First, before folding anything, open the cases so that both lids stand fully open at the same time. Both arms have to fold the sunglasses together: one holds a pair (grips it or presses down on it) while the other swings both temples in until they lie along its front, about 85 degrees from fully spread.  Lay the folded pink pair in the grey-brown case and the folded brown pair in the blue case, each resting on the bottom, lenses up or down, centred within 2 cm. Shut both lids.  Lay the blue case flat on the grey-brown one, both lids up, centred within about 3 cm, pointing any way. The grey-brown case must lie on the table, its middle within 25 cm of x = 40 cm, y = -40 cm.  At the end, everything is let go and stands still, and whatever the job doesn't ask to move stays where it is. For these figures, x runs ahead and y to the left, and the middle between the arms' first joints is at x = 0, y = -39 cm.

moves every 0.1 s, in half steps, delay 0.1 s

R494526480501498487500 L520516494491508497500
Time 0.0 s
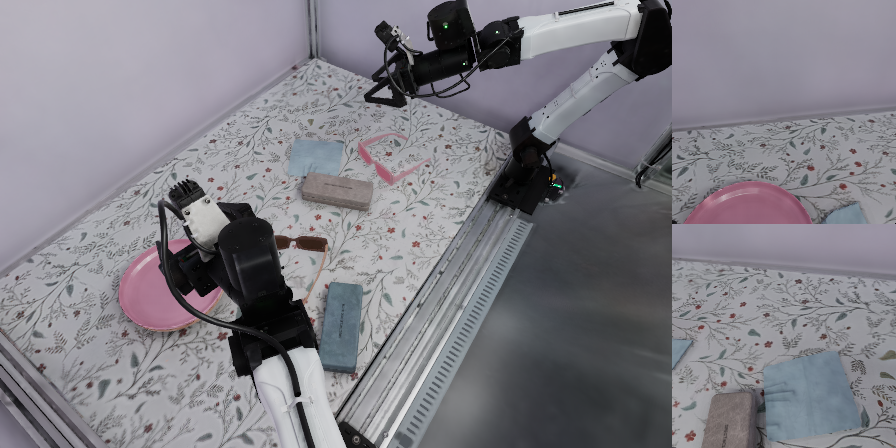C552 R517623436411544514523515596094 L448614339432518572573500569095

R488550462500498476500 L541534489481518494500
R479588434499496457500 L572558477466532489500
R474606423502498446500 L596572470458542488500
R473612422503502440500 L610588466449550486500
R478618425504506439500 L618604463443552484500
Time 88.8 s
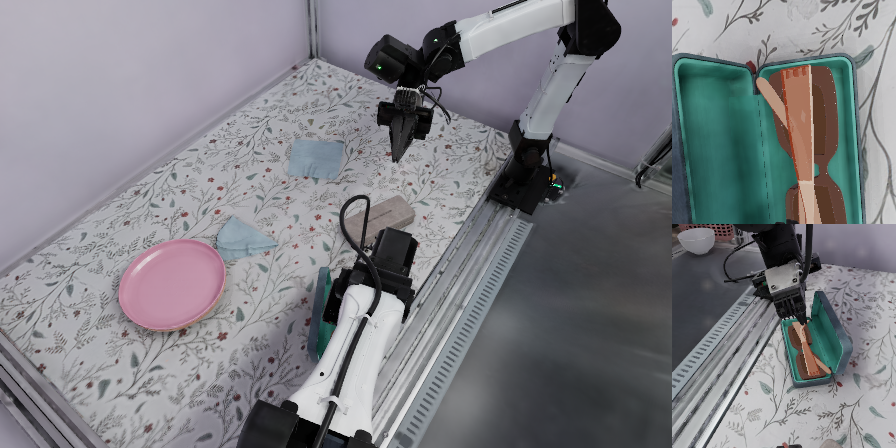C552 R528627386476532408403501525002 L504661328479590537593531479000

L498490501
L498492501
L498494501
L500496500
hold
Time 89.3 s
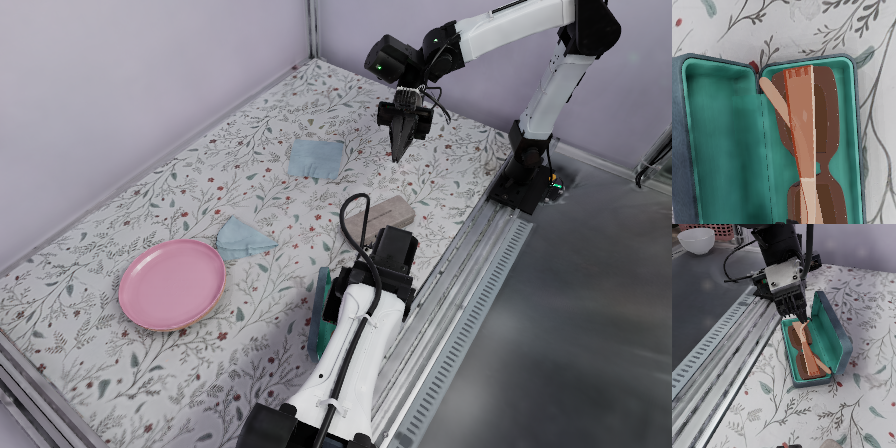C552 R528627386476532408403501525002 L504660328478590537593531479000

hold
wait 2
R507488522500506500500 L482482502498502511500
R512478543500512500500 L466464504494504523500
R521460570500520500500 L440444507491506543500
R526448594501526502500 L418438508483508560500
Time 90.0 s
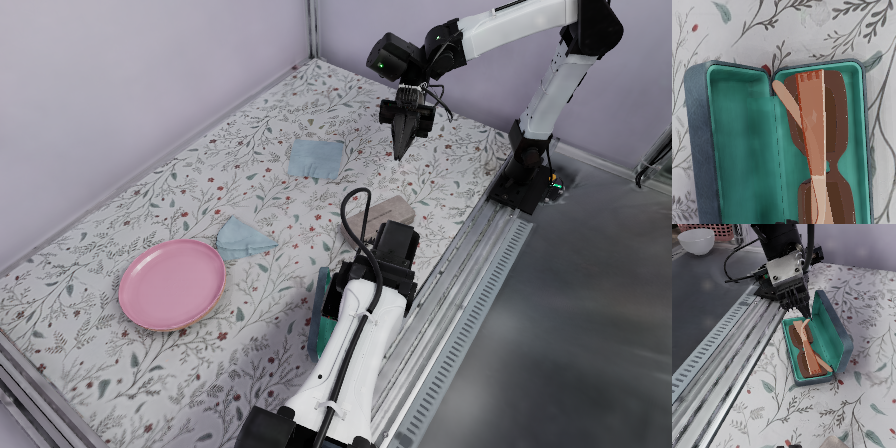C552 R529625388474532409404502528002 L503656329475589538591535479000

R527448593500526500500 L399474501476510572500
R527450581498520501500 L392510499471510581500
R522458557498514501500 L406544494471510571500
R519466542496508501500 L422560493475508559500
R515474521496504501500 L448562495483506538500
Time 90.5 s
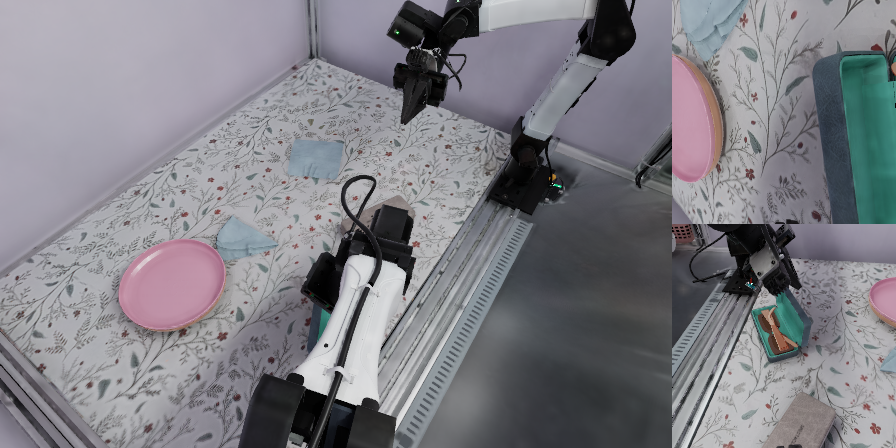C552 R532618405460535415410501543002 L489651331446577533572563472000

R510478510495500503500 L466552499491504523500
R505480504493498505500 L481536504496504512500
R501478504495498506500 L487526502497502509500
R499478506495500506500 L487522499496502508500
R496478505495500506500 L488522493493502507500
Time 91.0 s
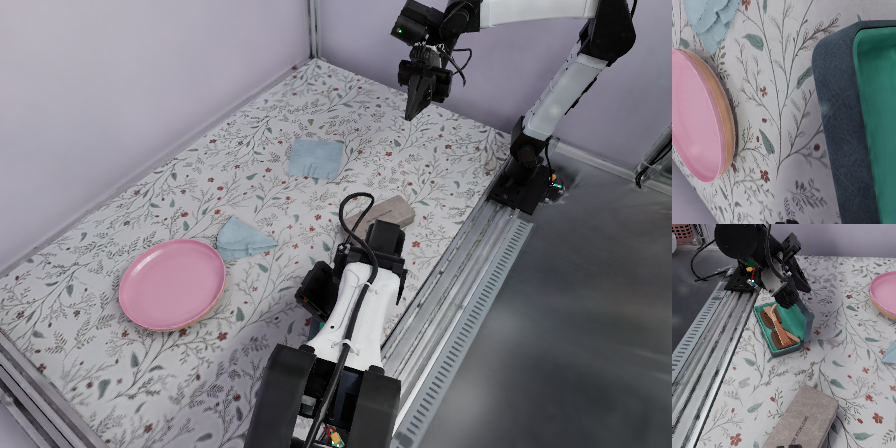C552 R534618406460535416410503544002 L485656332439572532565569469000

R496482505496500505500 L507528488492502506500
R498488501 L524534486490500507500
R500494500 L542532483492500506500
L554524483493500505500
L555514482
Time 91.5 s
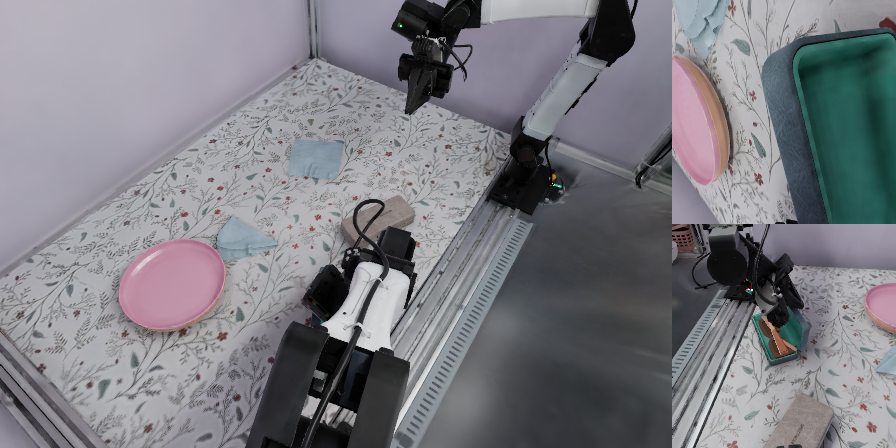C552 R534615406459532415410501544002 L488659332436570533561572467000

L564518480495496496500
L569528480493496493500
L566534479492494491500
L559538477493492493500
L555536477494492495500
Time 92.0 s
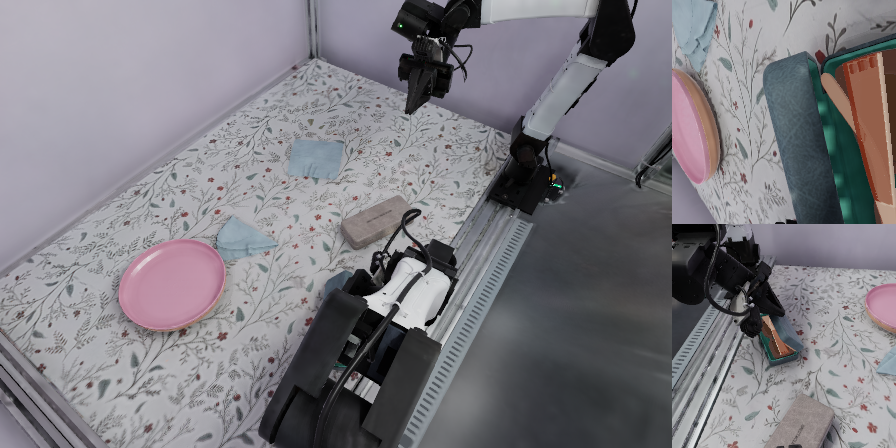C552 R534615406459532415410501544002 L500661331436569535560573467000

L545510477496492491500
L537486477497492485500
L519480478504488463500
L506486477509488443500
L495494475515486427500
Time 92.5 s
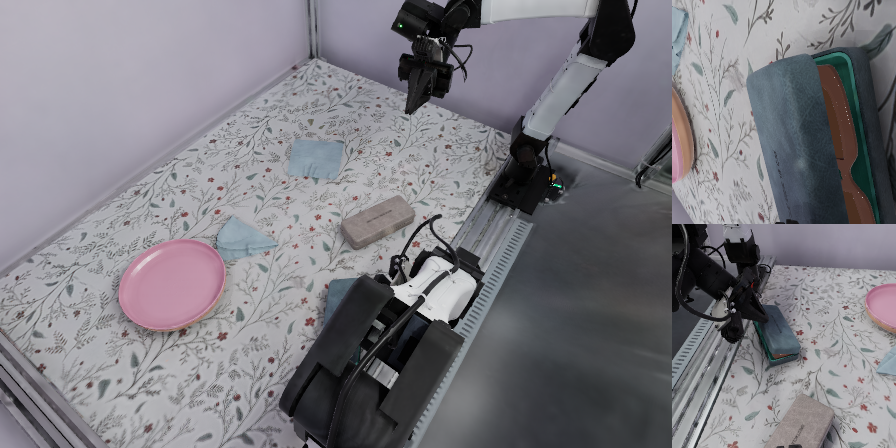C552 R534615406459532415410501544002 L508661329442574534568567470000

L489508476517488418500
L498522482516494417514
L509528489516500417508
L517524496516504421524
L523518501518508427515
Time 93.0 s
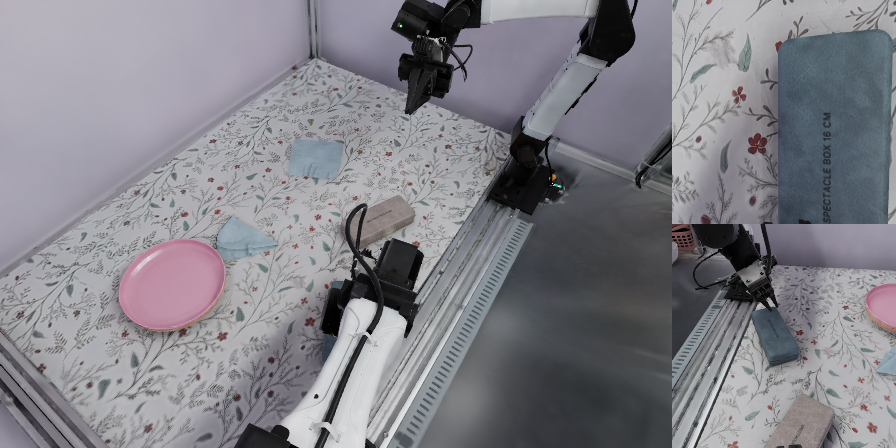C552 R534615406459532415410501544002 L501660324474588540594532489012

L529514504515510441540
L532510505512512450540
L533506506509514467540
L529506507506514477529
L525506505504512485518
